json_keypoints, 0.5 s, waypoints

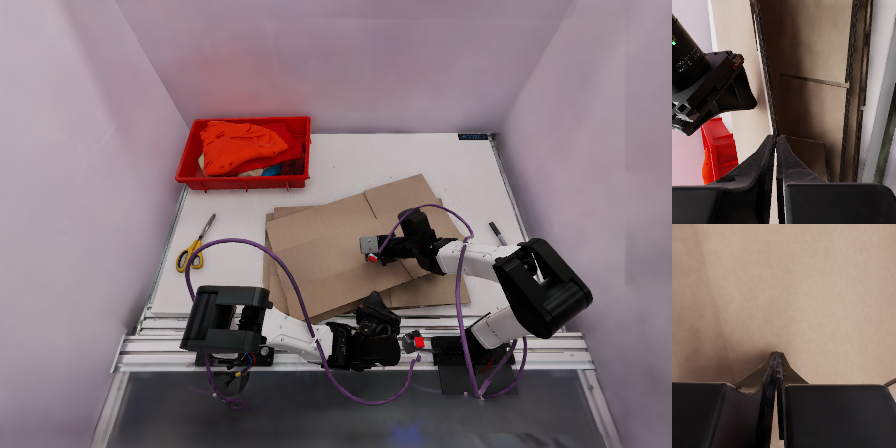R 269 -53 44, 20 81 -55, 89 9 45, 0. L 121 -61 72, 76 -51 -40, -48 -3 -88, 4. Camera -122 25 855, 51 2 -86, 0 -100 -2
{"right": {"points": [245.4, -149.8, 110.3, 260.3, -53.4, 39.7, 278.1, -51.7, 48.7]}, "left": {"points": [29.4, -0.6, 120.4, 115.0, -61.7, 61.3, 126.6, -61.0, 82.4]}}

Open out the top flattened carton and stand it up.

{"right": {"points": [240.6, -152.2, 105.2, 252.4, -56.4, 33.3, 270.5, -54.5, 41.5]}, "left": {"points": [24.9, -2.9, 118.2, 106.6, -60.1, 45.1, 134.7, -56.1, 98.0]}}
